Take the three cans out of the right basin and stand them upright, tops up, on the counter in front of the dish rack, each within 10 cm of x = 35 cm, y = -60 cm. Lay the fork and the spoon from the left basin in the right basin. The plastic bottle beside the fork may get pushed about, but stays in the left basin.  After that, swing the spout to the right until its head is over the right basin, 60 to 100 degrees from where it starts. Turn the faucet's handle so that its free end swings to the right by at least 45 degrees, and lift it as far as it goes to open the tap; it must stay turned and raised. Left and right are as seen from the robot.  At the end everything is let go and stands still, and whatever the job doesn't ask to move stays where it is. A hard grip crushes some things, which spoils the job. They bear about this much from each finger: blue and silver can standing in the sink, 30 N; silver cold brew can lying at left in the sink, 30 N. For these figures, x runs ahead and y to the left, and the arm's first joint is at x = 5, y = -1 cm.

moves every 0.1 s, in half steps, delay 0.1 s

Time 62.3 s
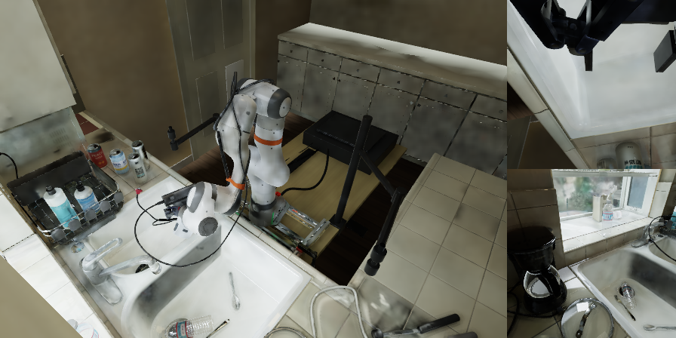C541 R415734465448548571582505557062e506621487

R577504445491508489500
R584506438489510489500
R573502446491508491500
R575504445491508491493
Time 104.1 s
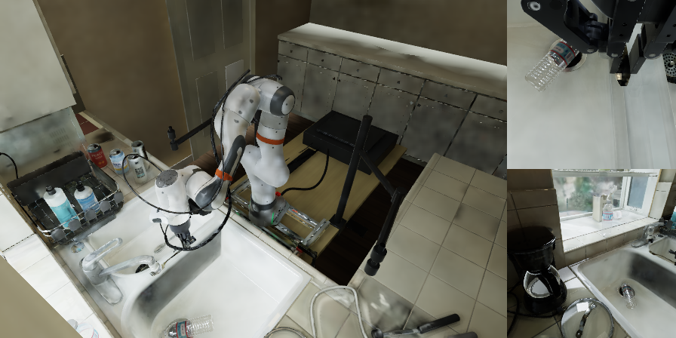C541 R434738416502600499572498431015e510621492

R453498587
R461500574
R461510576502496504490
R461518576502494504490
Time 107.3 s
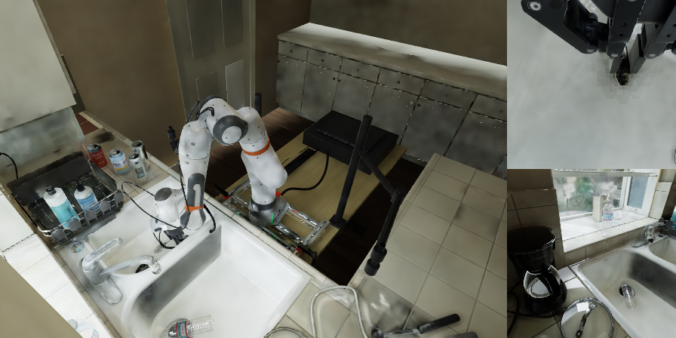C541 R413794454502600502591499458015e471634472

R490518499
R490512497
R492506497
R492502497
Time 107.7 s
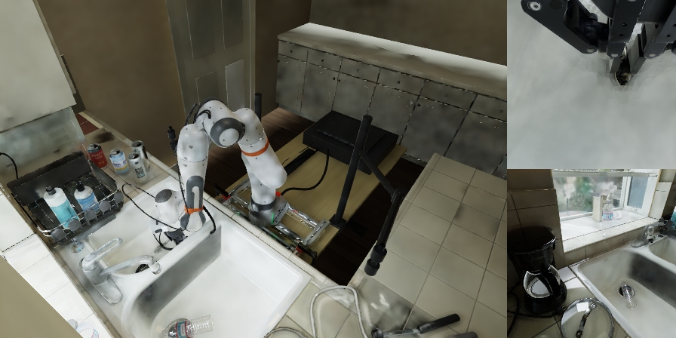C541 R413796454502600502591499458015e469635471

R492500497
R492500497
R496500498
hold
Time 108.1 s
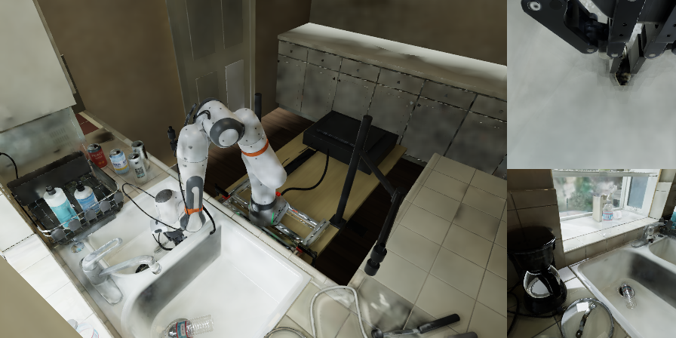C541 R412796454501600501591500458015e469635471

hold
R504500502
R506500503
R506498503
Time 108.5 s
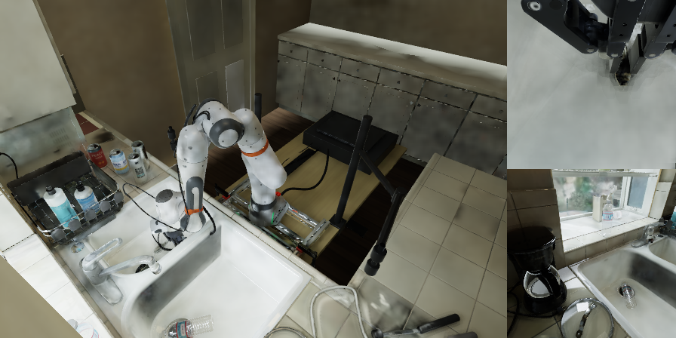C541 R412797454500600501591501458015e469636470

R504498502
hold
hold
hold
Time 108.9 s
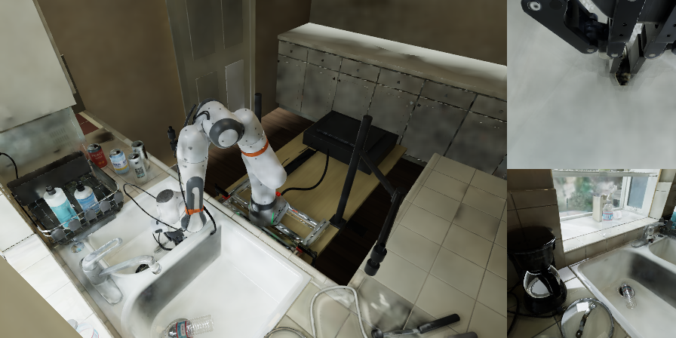C541 R412797454500600501591501458015e469636470

hold
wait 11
R502500500502500498521
R500500500502500498521
R500500500502500498521
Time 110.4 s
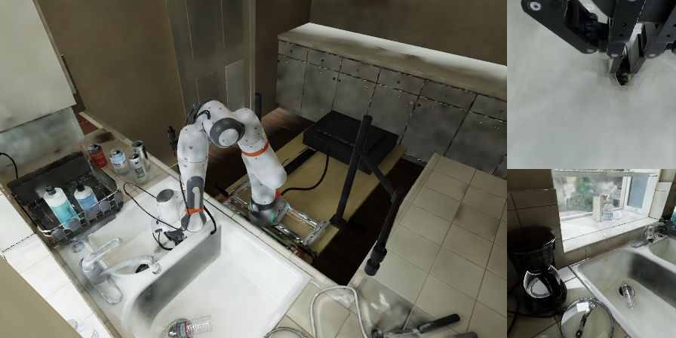C541 R412796454500600501591501458019e469635471

R500500500502500498512
hold
hold
hold
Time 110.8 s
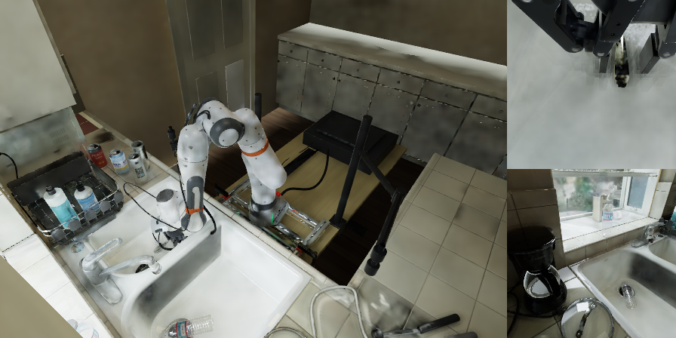C541 R412796454500600501591501458035e469635471

hold
hold
hold
hold
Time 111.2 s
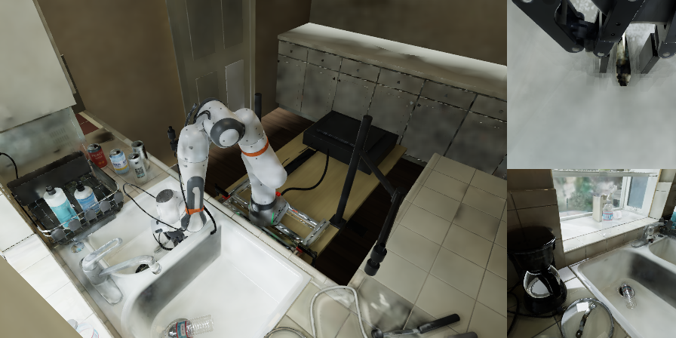C541 R412796454500600502591500458035e469635470

hold
R500454498
R500406498
R503362488498504502500
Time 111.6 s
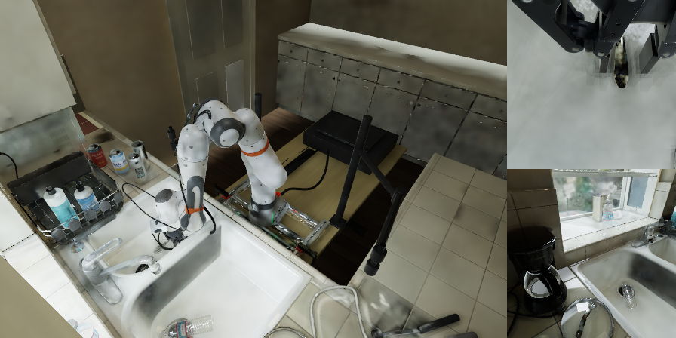C541 R412795454501600503591500458035e471634472

R511332479494510503500
R522324468492516503500
R533328464489522505500
R539336460489526505506
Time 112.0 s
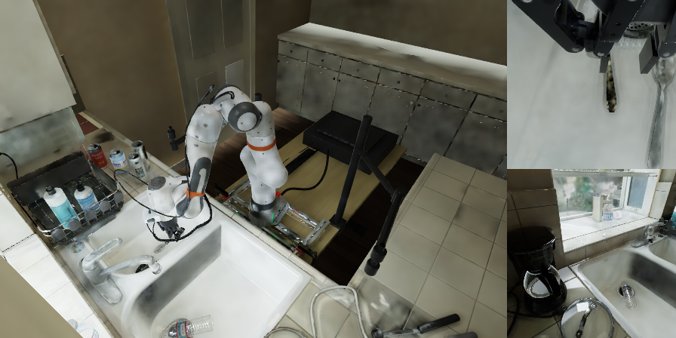C541 R410773451500600502588500453035e486626481

R541342459489528505506
R539346456489528505507
R536348454491528505500
R530346449491528505500
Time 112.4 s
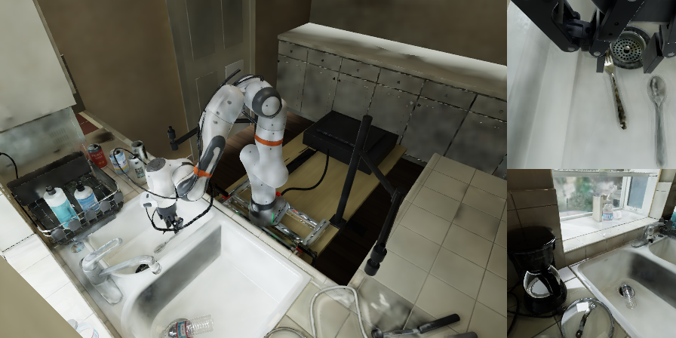C541 R415749445499600497581499441042e504621494

R525346445491528505500
R520350436491528505505
R519354426491530505505
R519364408491532505506
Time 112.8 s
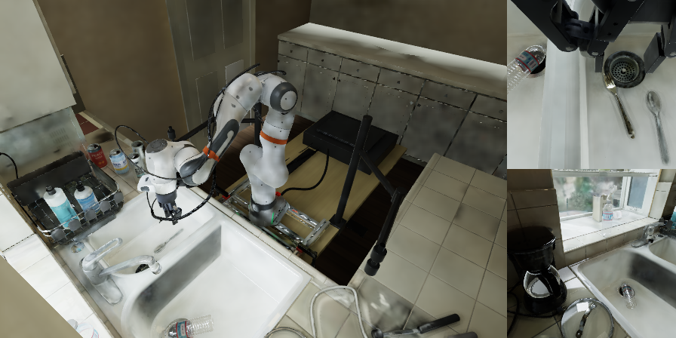C541 R418729439496600495572499431044e516622501

R521372394492536503500
R521388374492538503500
R519400361492538501500
R515428361492534501500
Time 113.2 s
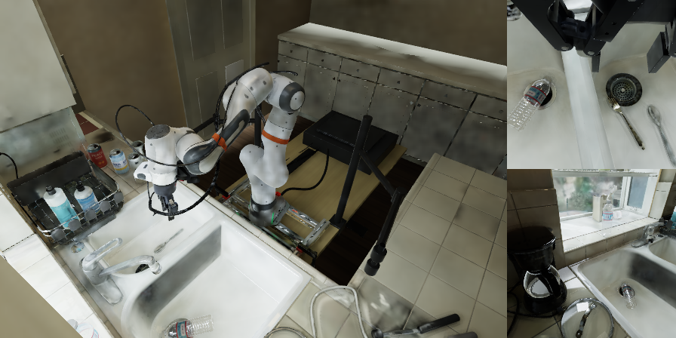C541 R422706426490599494556501417050e522623503

R508452366494530499500
R503472371494526497500
R498490397497518496500
R496498397497516496500
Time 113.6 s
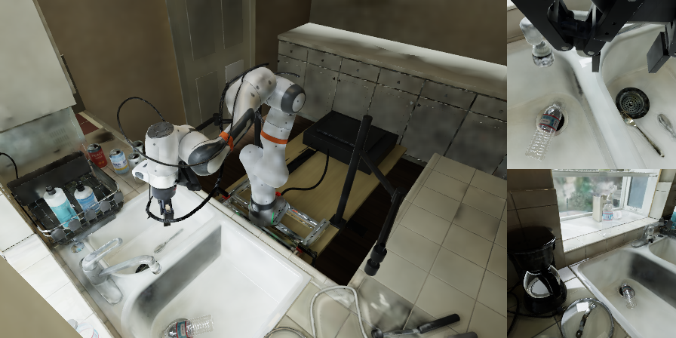C541 R424695411485599494542501409050e520622498

R497502391498518496500
R498502385498520498500
R498504397500516498500
R495510407502512498500
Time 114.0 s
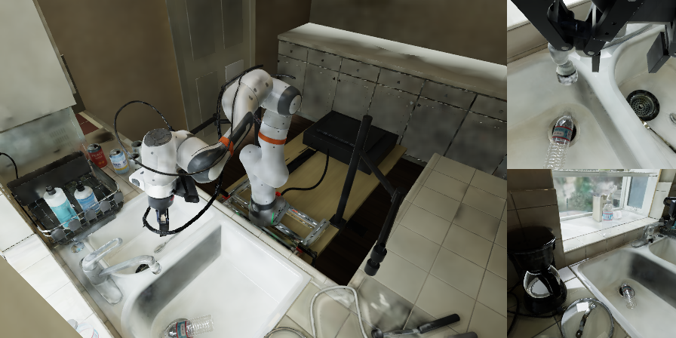C541 R425693399484598494532499405050e515621493

R494514417502510498500
R493516423502508498500
R494518429500506498500
R495518437500504498500
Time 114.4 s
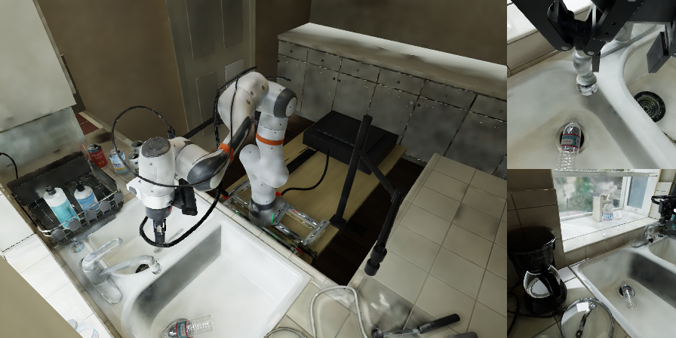C541 R425692390482598496526500403050e511621487

R496518445
R496518449500502498500
R498518451
R500518454500502498500
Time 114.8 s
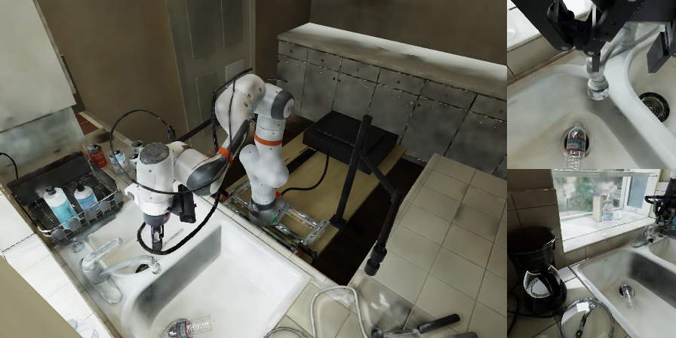C541 R425693386481598496522501403050e508621485

R500520454
R501520458
R500520464
R500518470
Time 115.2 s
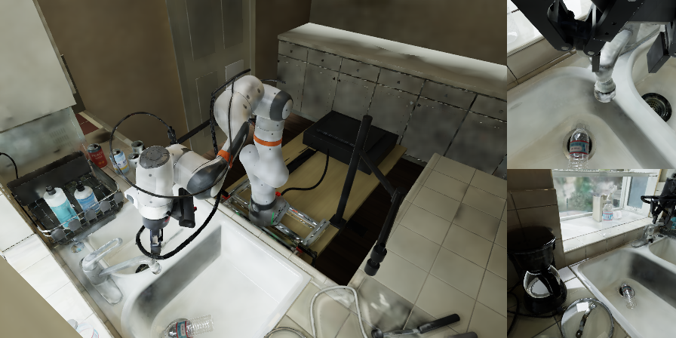C541 R425693383481598497520501402050e507622483

R499518472
R499518474
R501518478
R498514484
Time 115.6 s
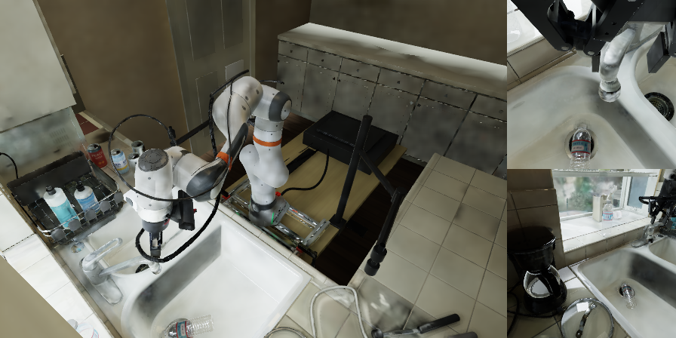C541 R425694381481598497521501402050e505622482

R497506490
R497500496
R498496500
R500496502
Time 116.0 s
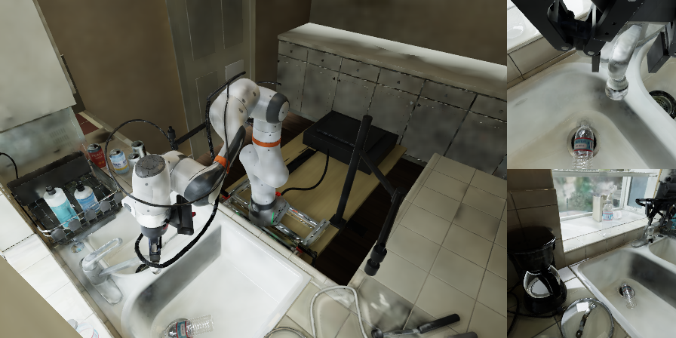C541 R425695379483598497522501402050e503622480

R500498504
R502498504
R502498504
R502498504
R502498504
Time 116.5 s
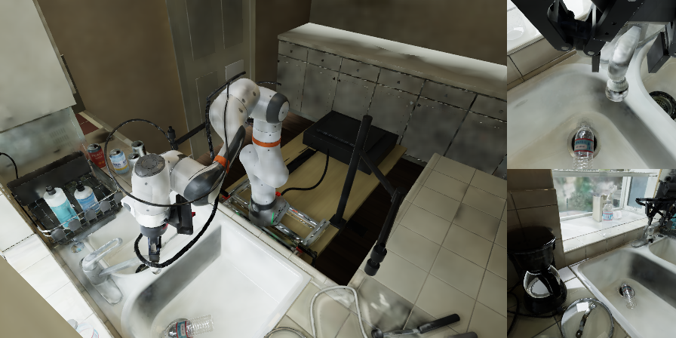C541 R425695379483598497521501402050e503622480

R502498504
R504500502
R504502502
R504504502
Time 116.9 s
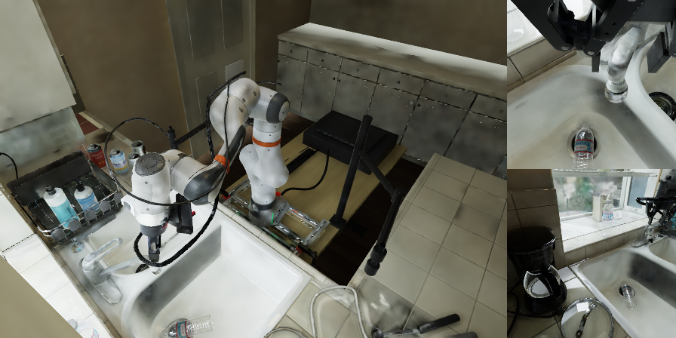C541 R424694379482598497521501402050e504622480

R504504502
R502504502
R502504502
hold
hold
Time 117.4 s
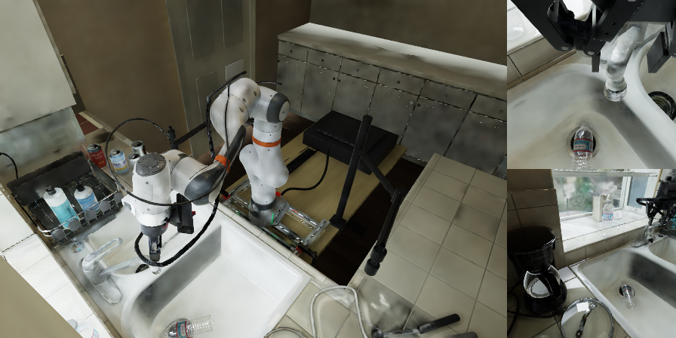C541 R425695380482598497522501402050e504622480

hold
hold
hold
hold
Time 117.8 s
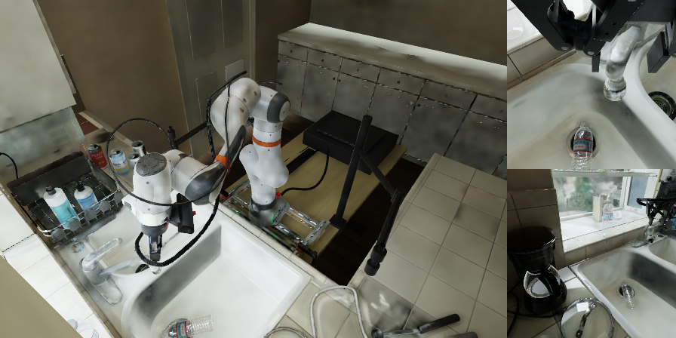C541 R425695380482598497522501402050e504622480

R486524496500504498500
R474548495
R463570492500506498500
R453584488500508498500
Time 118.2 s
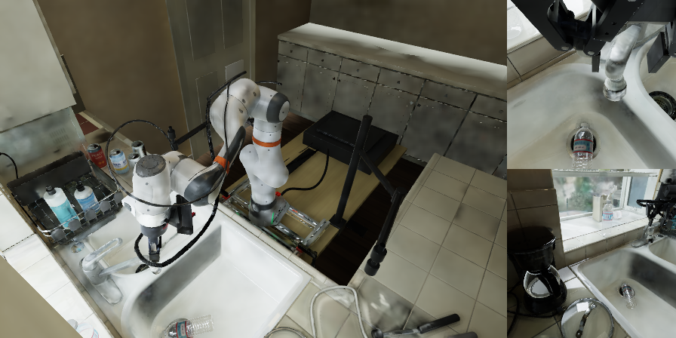C541 R424696380482598496521500402050e504622480

R464566498502504500500
R477542509502500500500
R488518533502492502500
R496502554502486502500
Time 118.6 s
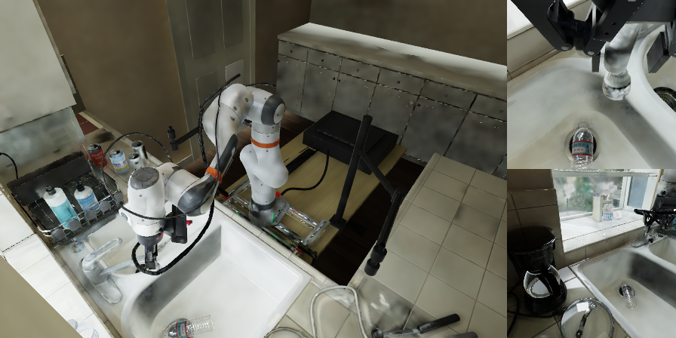C541 R419707380484599496520500402050e501623478

R497496578502480502500
R496494598502476502500
R496494588502480502500
R489496591500480504500
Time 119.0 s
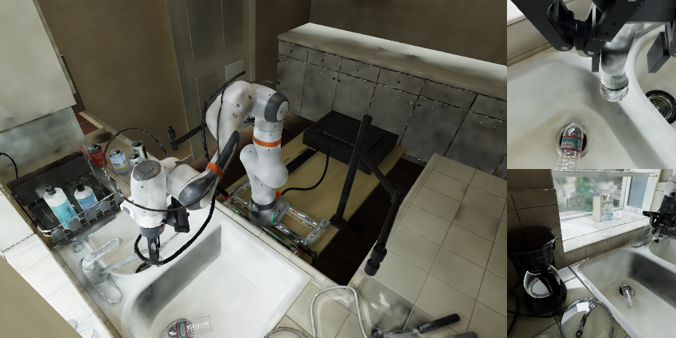C541 R419707389484599495530500405050e504622483

R487496593500478502500
R483498589500478502500
R477498594500476502500
R469498593500474502500
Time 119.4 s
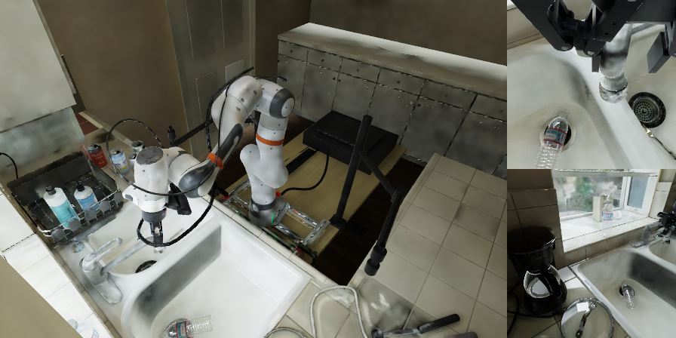C541 R417707402485599493540500408050e510621489

R467498591500472502500
R457496588500472502500
R452496585500472502500
R448496580500472502500
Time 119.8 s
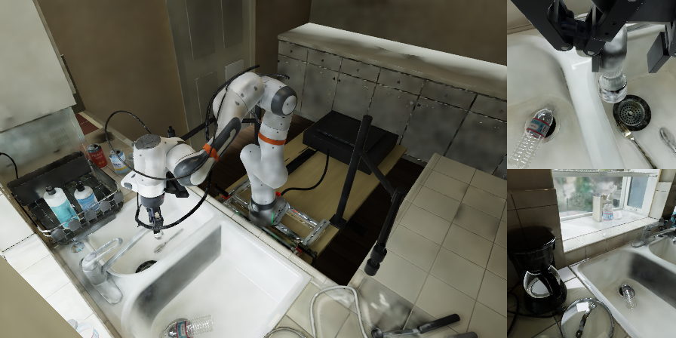C541 R411707415485599491552500414050e514621494

R441496573500472502500
R435496571500472500500
R434496565500472500500
R424498559502472500500
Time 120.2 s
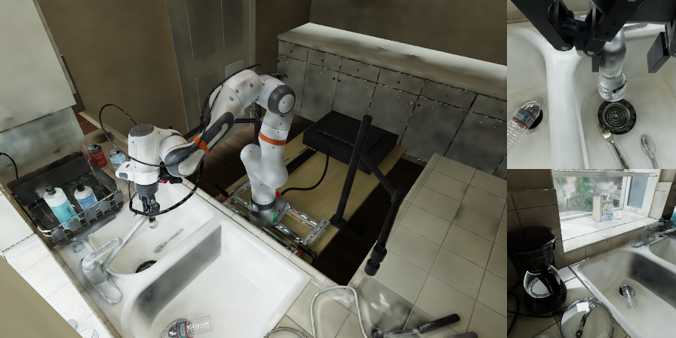C541 R405707426486598489562500421050e514621496

R415496554502472500500
R414498544502474500500
R409498535504476500500
R412498526504478498500
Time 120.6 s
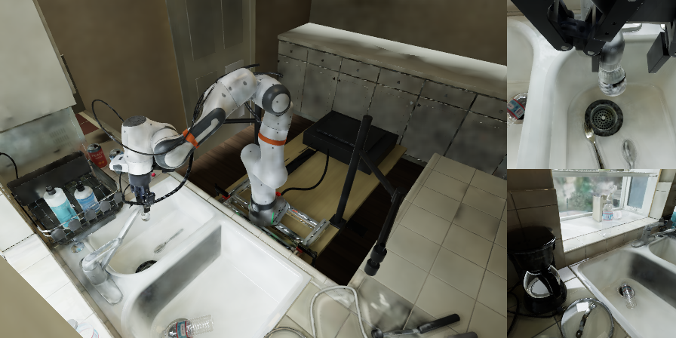C541 R395707437487598486573500432050e510621497

R419498519504480498500
R428498512504484498500
R437498507504488498500
R445496504504490497500
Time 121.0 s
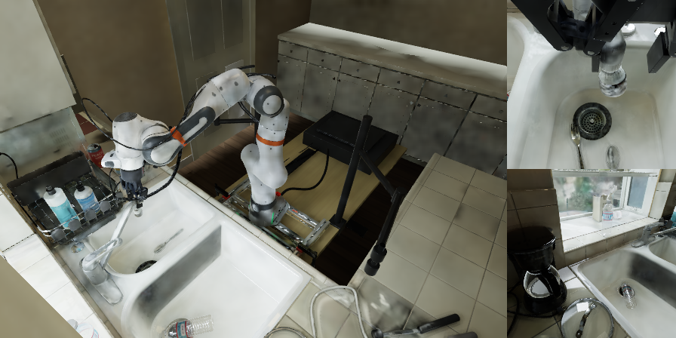C541 R386707441487598484579500439050e505621495

R452496500504490497500
R456496499504492497500
R460496499504492497500
R462496499504494497500
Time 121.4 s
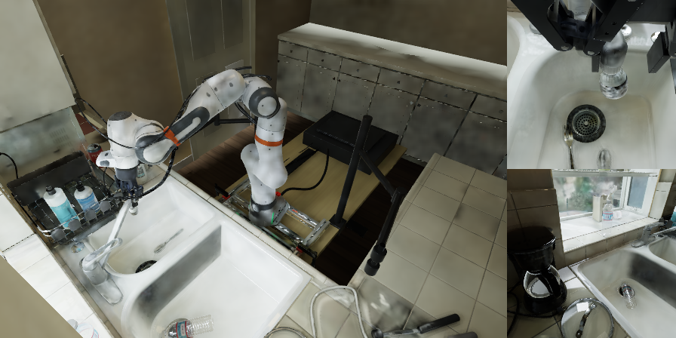C541 R382707442487598484581501442050e502622493

R462496499505494495500
R468496498505496495500
R474496497505496495500
R478496495504498497500
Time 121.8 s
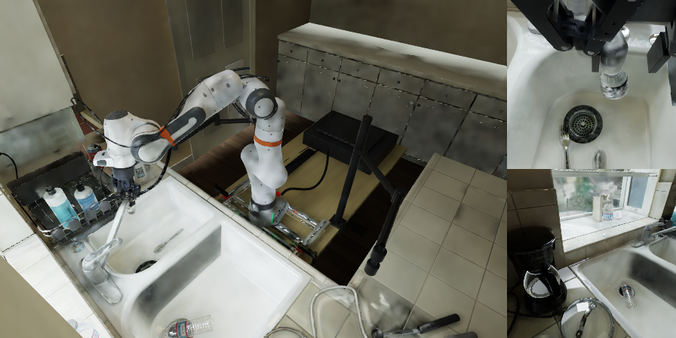C541 R379707443488598483583501444050e500622492

R483496494504498497500
R483496492504498497500
R483496492504498497500
R485496494
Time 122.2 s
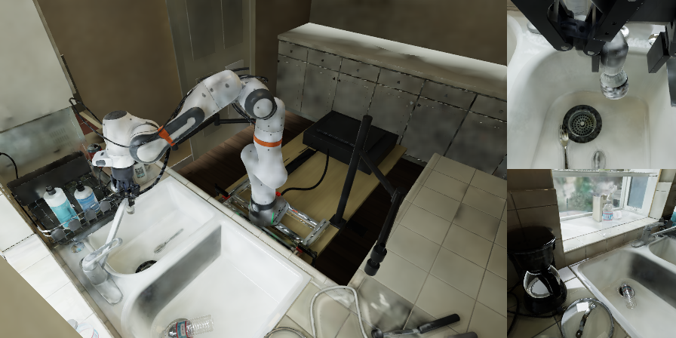C541 R379708443489598484583500444050e499622491

R485496494
R491496495
R494496497
R500496498
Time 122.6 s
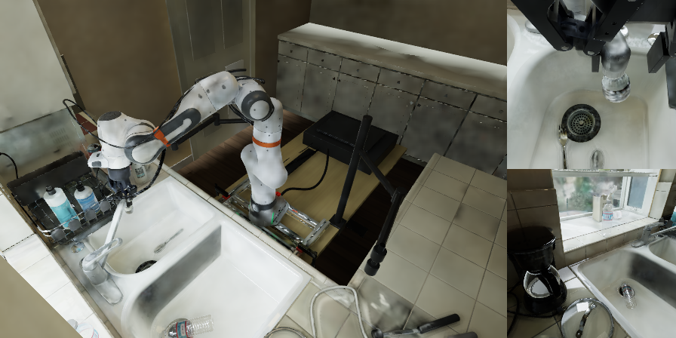C541 R377707443490598485583500445050e496622490

R504496498
R506498501
R506500503
R506500503
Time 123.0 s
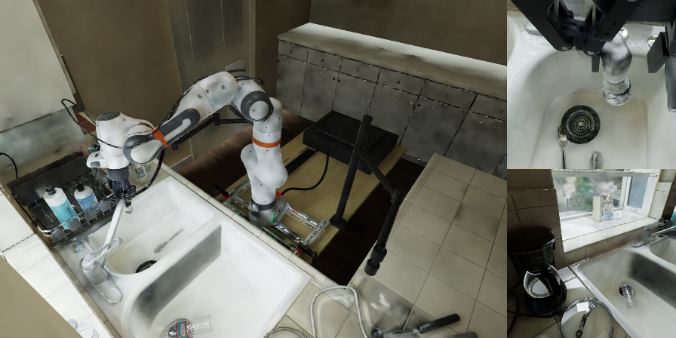C541 R376707442490598485584500445050e496622489

R506500503
R506500503
R506500503
R506500503
R506500503
R506500503
R506500503
R506502503
R506502503
R504502502
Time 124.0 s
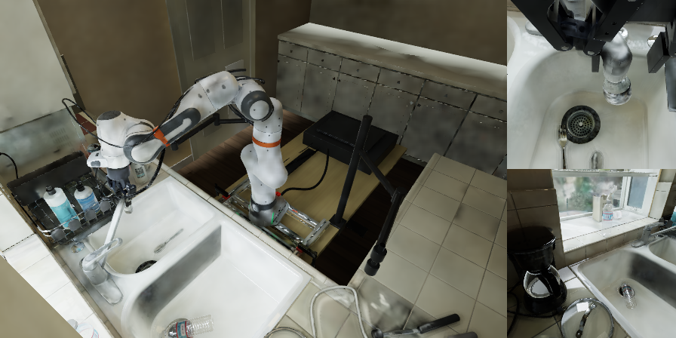C541 R376707442490598485584500445050e496622490

R502456498
R501410494502504500500
R508390463497516506506
R514386431495528509506
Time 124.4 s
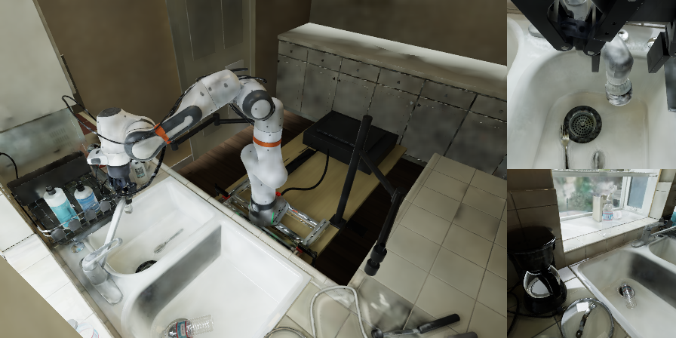C541 R377702442489598485583500444050e498622491

R521426408493536511509
R524468398493538511500
R516496413495534509500
R510516417495534511500
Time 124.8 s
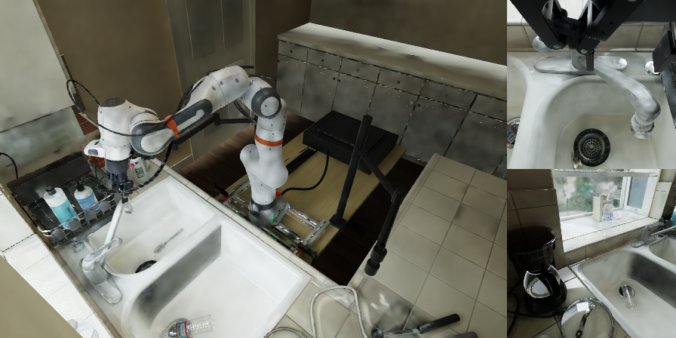C541 R382689430482597483573501431060e502621492

R510522417492536513500
R509520425492534513500
R512518419492534515507
R513514421492534515507
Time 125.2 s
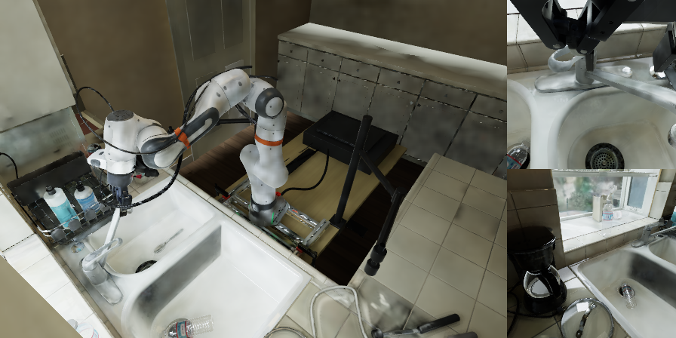C541 R385692418475595484560502420060e504621491

R513512423490532515506
R507510444493524511500
R503508454493520509500
R499508462495518507500
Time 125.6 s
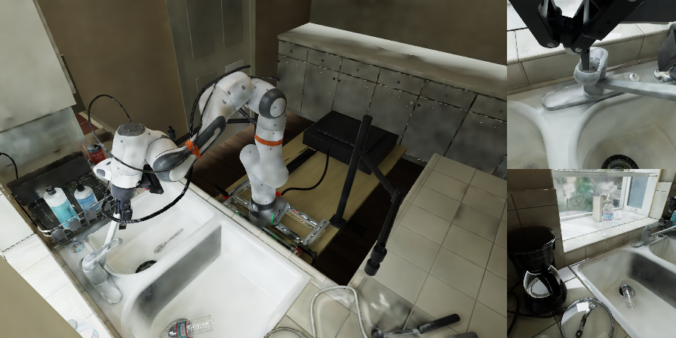C541 R388693408467593485548502412067e505621489

R498508464495516507500
R496510463495514507500
R496510465495512505500
R494512469495510505500
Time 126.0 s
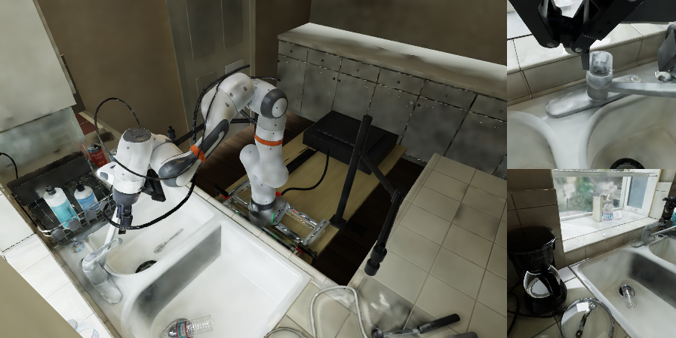C541 R390693404464592486541502409067e505621488

R492512469497510506500
R489512471497510506500
R490512469498510504500
R489512473498506504500
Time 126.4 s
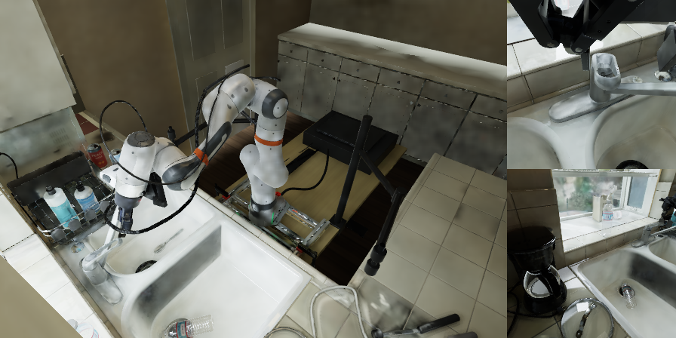C541 R391693401461591487536502407067e505621488

R486512478
R484510482
R484510486
R484510486
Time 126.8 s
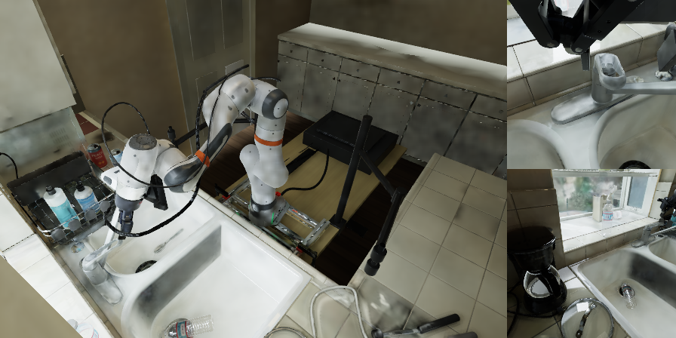C541 R392694400460591487535502406067e505621488

R484510486
R485510488
R487506490
R489500495
